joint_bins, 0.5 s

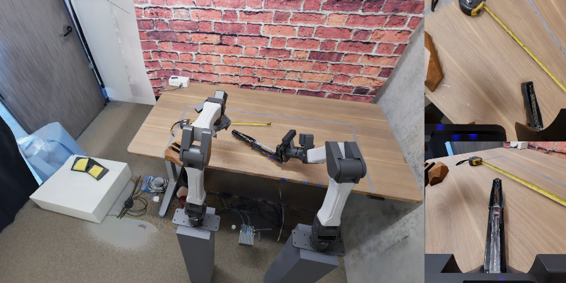R joints 11 108 52 18 -45 -27, 401 -69 30, 42 79 -44, 87 -48 -4, 34. L joints -4 98 88 -53 -9 -53, 393 213 154, 45 11 -89, 71 -64 28, 63. Camera -404 101 946, 67 13 -73, 19 -98 0

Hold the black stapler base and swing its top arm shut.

122 171 202 6 85 28 0 132 160 149 110 146 66 215
